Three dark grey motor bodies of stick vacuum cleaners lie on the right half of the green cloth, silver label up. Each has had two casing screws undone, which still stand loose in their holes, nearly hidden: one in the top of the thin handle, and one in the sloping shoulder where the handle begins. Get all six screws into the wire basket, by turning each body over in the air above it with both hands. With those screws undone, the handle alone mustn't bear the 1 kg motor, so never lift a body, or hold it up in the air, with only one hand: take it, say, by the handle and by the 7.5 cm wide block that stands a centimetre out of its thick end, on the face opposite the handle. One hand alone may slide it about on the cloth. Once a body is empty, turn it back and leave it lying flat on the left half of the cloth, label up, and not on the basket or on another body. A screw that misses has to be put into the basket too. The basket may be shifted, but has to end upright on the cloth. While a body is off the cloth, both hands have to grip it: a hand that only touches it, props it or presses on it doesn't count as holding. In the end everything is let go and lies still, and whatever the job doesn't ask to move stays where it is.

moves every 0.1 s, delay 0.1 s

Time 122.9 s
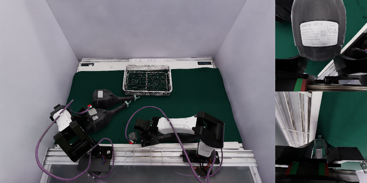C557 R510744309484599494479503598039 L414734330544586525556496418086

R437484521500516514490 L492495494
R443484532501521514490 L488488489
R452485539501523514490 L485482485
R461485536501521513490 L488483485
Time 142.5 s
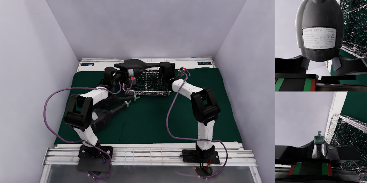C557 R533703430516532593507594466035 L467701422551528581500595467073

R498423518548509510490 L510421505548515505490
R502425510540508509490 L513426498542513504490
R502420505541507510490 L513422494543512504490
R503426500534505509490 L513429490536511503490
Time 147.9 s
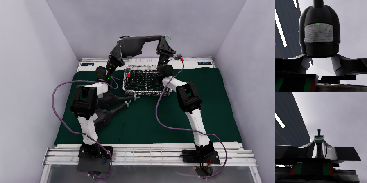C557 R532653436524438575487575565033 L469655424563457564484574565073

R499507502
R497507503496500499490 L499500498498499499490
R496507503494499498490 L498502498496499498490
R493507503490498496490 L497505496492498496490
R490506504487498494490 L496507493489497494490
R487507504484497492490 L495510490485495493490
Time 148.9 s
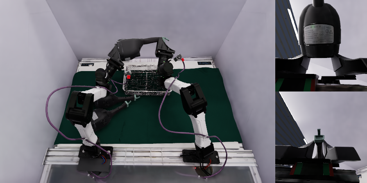C557 R528655434515456589490588546033 L465658418553466578488588546073

R489526500473495485490 L502533479474496489490
R490531497473494485490 L502537477474497489490
R490533494473494485490 L503537475474497489490
R492535491473495485490 L504539472474497488490
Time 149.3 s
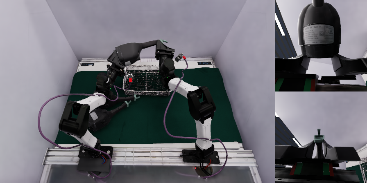C557 R525659431506477597499597523033 L464665410544480588497597523073

R492537489473495485490 L505539470475498488490
R493538485474495485490 L506540468475498488490
R495540483474495485490 L507540467475498488490
R497541481474495485490 L508541465476498488490
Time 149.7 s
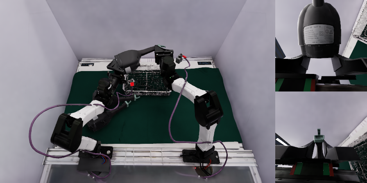C557 R522667425498503600512599497033 L464675397536499593509600497073

R497542479475495485490 L509541464477498487490
R499535485481497488490 L508533475483500490490
R500535484481497488490 L509532476483500490490
R501535483481498487490 L510531474483500490490
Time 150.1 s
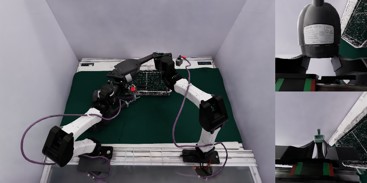C557 R521674419495520598521596481033 L464682388532512594518596481073

R502529485484498488490 L509527477486500491490
R500528482483497488490 L509527474486500490490
R501528481483497487490 L509526473485499489490
R502524483485497488490 L510523477487499490490
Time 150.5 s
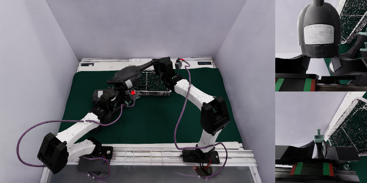C557 R520683413494536593530590467033 L465690378530525592527590467073

R502525481484497487490 L510523474487499489490
R501524480483497486490 L510524472486498488490
R502521482485497487490 L509521476488498489490
R502523480484497486490 L509522473487497488490
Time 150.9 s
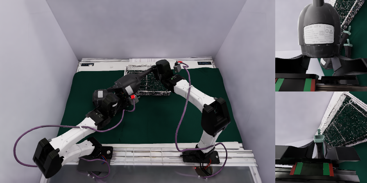C557 R518691405494552585540579454033 L465697366531536588537581454073

R502527478483496486490 L509525472486497488490
R503525480485497487490 L509523475487497489490
R501527478484496486490 L508525473485496489490
R500530477483496486490 L507527471484494489490
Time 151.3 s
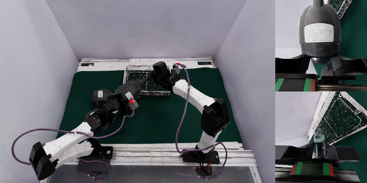C557 R518696398495563578547570446033 L467701357533543584544572446073

R500527480484496486490 L506526474485494490490
R497531479483495486490 L504528472484492491490
R494536478482495485490 L502531470482491491490
R494536481484495486490 L502530474483491493490
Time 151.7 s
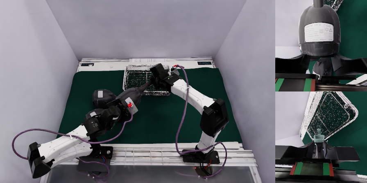C557 R517702388500575567557555439033 L468706345537551578554556438073

R493539479483494486490 L501532471482491492490
R492539477482494486490 L501532469482490492490
R493534481484494487490 L500528474484490493490
R491537480483493487490 L499530472483489493490
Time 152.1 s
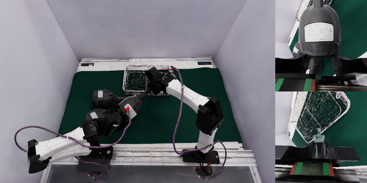C557 R515711381505583555565539434033 L468712335539559571562541432073

R489539479482492487490 L499533471482488493490
R491534483484493488490 L499530476485489494490
R488537484484491488490 L498531476484487494490
R486539485483490488490 L498532475483487495490
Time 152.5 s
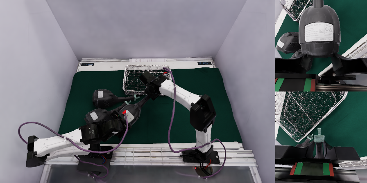C557 R512720374511590543571523434033 L468718326541565564569524431073

R489534488486491489490 L499528480486488496490
R486538490485490489490 L498531481486486496490
R485539491486489490490 L498532483486486497490
R488530495488491492490 L499527489489487498490
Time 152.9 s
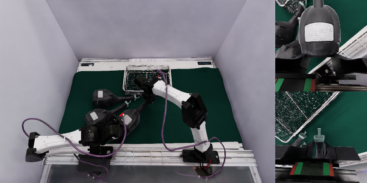C557 R508729370516593532578508438033 L468723318541570558576509435073

R487531497489491493490 L498527492490487500490
R489528499490491494490 L498525494492488501490
R490523501492492495490 L498523497494489501490
R489523502493492496490 L497523498494489502490
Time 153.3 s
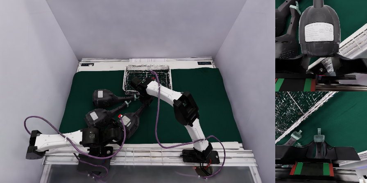C557 R505735369518595526582500443033 L468727315541573555580501440073

R490521502493493497490 L497522499495490503490
R491518503494493497490 L498521501496490503490
R492517503495494497490 L498520501497491504490
R494516503495495497490 L498519502497491504490
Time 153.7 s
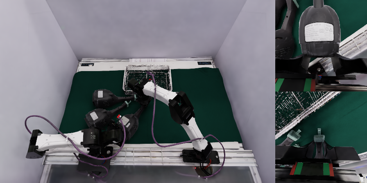C557 R502739369519595523585497447033 L468729314539575553582497444073

R495514503495495497490 L498518503498492504490
R495513502496497498490 L495518503499494505490
R495512500497498498490 L493518502499495505490
R496511499497499498490 L492517502500496505490
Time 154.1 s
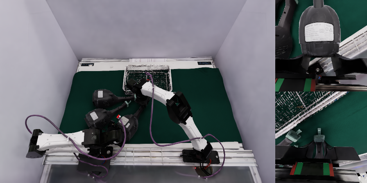C557 R501741369519596522586495449033 L468731313539575553584495446073

R496509499497499498490 L492516503500496506490
R497508500 L493515504500496506490
R497508501 L494514504500496507490
R497507501 L494514504501496507490
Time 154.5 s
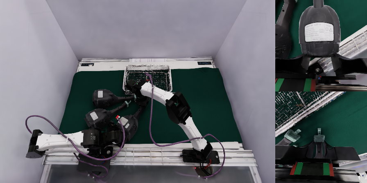C557 R501742368519596522586494450033 L468731313540575552584493446073

R497507501 L494514504501497507490
R498507501 L494513505501497507490
R500506500 L494510505502498506490
R500506499 L494508504502499506490
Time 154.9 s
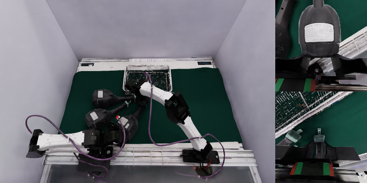C557 R500742369520596522587493451033 L468733313538576552585493448073

R501507498 L494506504502499505490
R501507497 L494506504502500506490
R501507497 L494505504502500505490
R501507498 L494505504502500505490
R501507497 L494505504502500505490
R501507497 L494505504502500505490
R501507497 L494505504502500505490
R501507498 L494505504502500505490
R501507497 L494505504502500505490
R501507497 L494505504502500505490
R500505497499500499519 L497503502501500502490
R499504497500499499519 L500501500500500500490
R499494497500499499518 L500501500500500500514
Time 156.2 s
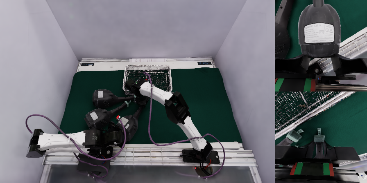C557 R496742367516597519588496452049 L469733313539575552585492448073

R509484506503500495500 L496503500
R519469516505502494500 L494503500500501504500
R525460520507502493500 L487508499500501508490
R531469518506502490500 L480512498499501512488
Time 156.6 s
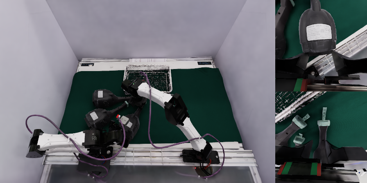C557 R490732365508597521589502455051 L474729314547569554584483448080

R541474521510498487500 L477516496498501514492
R547475526514494485500 L475517496497501515500
R550477533520490485500 L476517495497501515510
R550475541525488486500 L476516495497501514510
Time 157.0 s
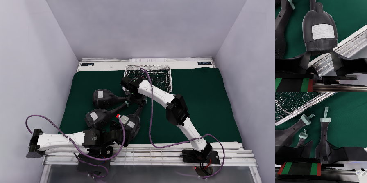C557 R492729365509597524592501460051 L474729314547569555584484448079

R547478547529487487500 L474510492497500514508
R544481553531487487500 L473502488498500511500
R544485555532488486500 L474486485498500509500
R543486555532490486500 L476473486499500507500
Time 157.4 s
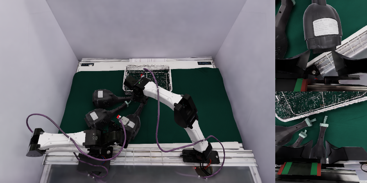C557 R496725369503590544598507480051 L471728311544573552583488446086

R540487549527495487500 L477477493500497507500
R539484546526497488500 L476480498500496508500
R539483545525499488500 L474486501501496510500
R543485541524500488500 L476484501501497510500
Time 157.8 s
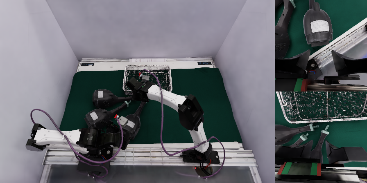C557 R496724374497582557599508494051 L471719309545573552584486447086

R543484538521503488500 L479487501501498509500
R542483537521504489500 L480491502501498509500
R542484535519505489500 L479494502501499509500
R543486532518506489500 L481494502501499509500
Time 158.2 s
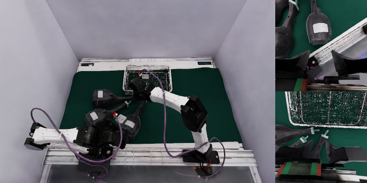C557 R497723377494577564600508500051 L470715309544573552584486448086

R543486531517507489500 L482494502501499508500
R543486530517507490500 L482495502501499508500
R544487529516508490500 L482497502501499508500
R545486529517508490500 L483499502501499508500
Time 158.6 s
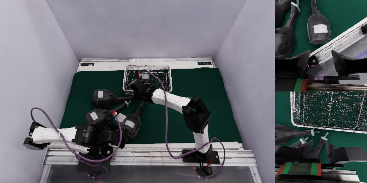C557 R497722378491572568600507506051 L470712309544573552584486448086

R545485530518508489500 L483502501501500508500
R544486528516509490500 L483503501501500508500
R543487527514510490500 L483504501501499508500
R542488526512511491500 L483503502501499508500
